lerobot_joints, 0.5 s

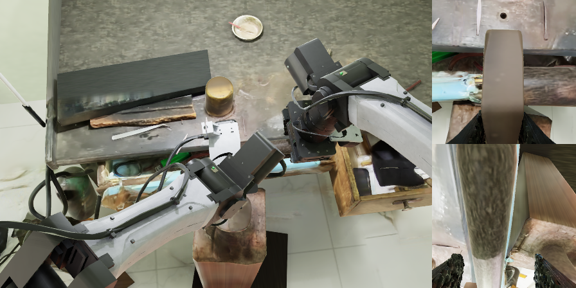R joints 22 107 82 -56 -8 109, 345 -141 78, 9 19 -98, -99 -5 -10, 54. L joints -53 114 77 -29 -24 -49, 327 -11 50, 54 -6 -84, 0 -100 7, 26. Camera 25 30 836, 41 -3 -91, -11 -99 -1
{"right_j1.pos": 22.4, "right_j2.pos": 107.5, "right_j3.pos": 82.1, "right_j4.pos": -55.5, "right_j5.pos": -8.2, "right_j6.pos": 109.2, "right_grip.pos": 57, "left_j1.pos": -53.0, "left_j2.pos": 113.9, "left_j3.pos": 77.4, "left_j4.pos": -29.4, "left_j5.pos": -24.3, "left_j6.pos": -49.3, "left_grip.pos": 28}

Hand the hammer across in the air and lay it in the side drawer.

{"right_j1.pos": 22.4, "right_j2.pos": 107.8, "right_j3.pos": 82.6, "right_j4.pos": -56.0, "right_j5.pos": -8.4, "right_j6.pos": 108.9, "right_grip.pos": 57, "left_j1.pos": -58.7, "left_j2.pos": 123.3, "left_j3.pos": 94.3, "left_j4.pos": -43.6, "left_j5.pos": -30.3, "left_j6.pos": -56.9, "left_grip.pos": 0}
